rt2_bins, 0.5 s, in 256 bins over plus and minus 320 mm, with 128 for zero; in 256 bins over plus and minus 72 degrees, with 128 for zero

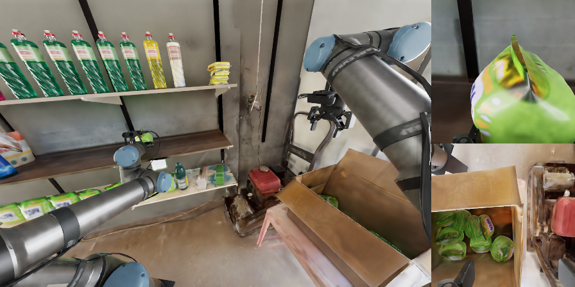R 428 -405 547, 0 0 -100, 91 41 0, 87. L 511 520 461, 87 44 -23, 46 -89 0, 74. Camera -101 -26 761, 89 14 -43, 12 -99 -7

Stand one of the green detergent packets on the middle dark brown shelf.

0 128 128 128 128 128 128 0 128 128 115 128 128 128 152
